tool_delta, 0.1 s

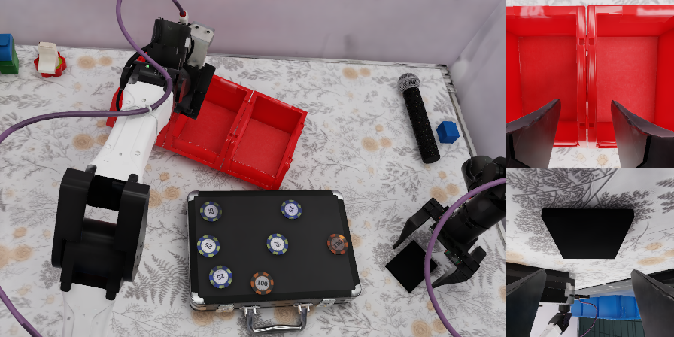R 472 828 301, -24 95 -19, 64 1 -76, 90. L 0 773 581, 23 74 64, 94 0 -34, 55. Camera 868, 16 86 49, 98 -18 0

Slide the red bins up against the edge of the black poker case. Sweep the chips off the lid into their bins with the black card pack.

R509500527 L478501522499494499487
